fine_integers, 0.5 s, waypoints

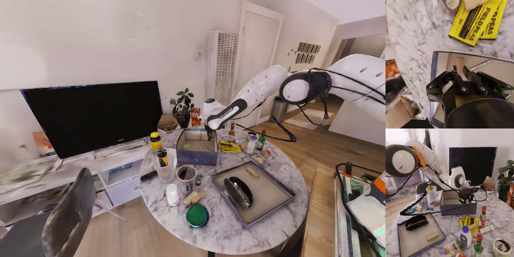R 784 -67 70, 16 -24 -96, -69 66 -28, 27. Camera 260 602 582, 65 -61 -45, -69 -72 -2
78355,-6719,7002,-11893,28169,-4340,2687

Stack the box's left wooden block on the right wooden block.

68996,-248,17098,-6487,30426,-3851,1
